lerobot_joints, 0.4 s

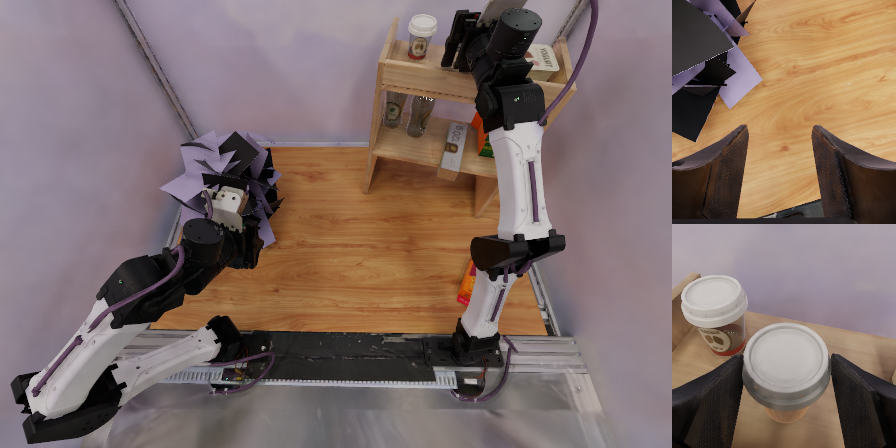R joints 9 115 149 -32 8 0, 538 -242 516, 100 1 3, 1 -100 1, 64. L joints -46 43 68 -60 -26 -18, 180 212 294, 83 -23 -52, -26 -97 1, 47. Camera -114 13 855, 51 2 -86, 2 -100 -1
{"right_j1.pos": 9.4, "right_j2.pos": 114.7, "right_j3.pos": 149.0, "right_j4.pos": -32.0, "right_j5.pos": 8.5, "right_j6.pos": -0.3, "right_grip.pos": 71, "left_j1.pos": -46.5, "left_j2.pos": 42.8, "left_j3.pos": 68.0, "left_j4.pos": -59.7, "left_j5.pos": -26.3, "left_j6.pos": -17.6, "left_grip.pos": 52}

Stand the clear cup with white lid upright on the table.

{"right_j1.pos": 10.5, "right_j2.pos": 105.4, "right_j3.pos": 143.0, "right_j4.pos": -28.0, "right_j5.pos": 9.6, "right_j6.pos": -1.5, "right_grip.pos": 59, "left_j1.pos": -46.5, "left_j2.pos": 42.8, "left_j3.pos": 68.0, "left_j4.pos": -59.7, "left_j5.pos": -26.3, "left_j6.pos": -17.6, "left_grip.pos": 52}
